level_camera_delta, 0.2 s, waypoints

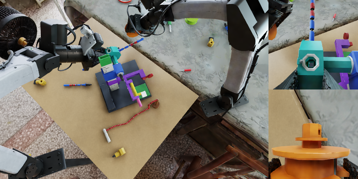R -12 614 536, -54 79 27, 83 47 28, 76. L -117 529 352, 80 51 32, 37 1 -93, 26. Camera 709, -2 93 37, 100 2 0

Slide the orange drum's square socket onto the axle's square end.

R504441484500501497494 L496501508502497501496
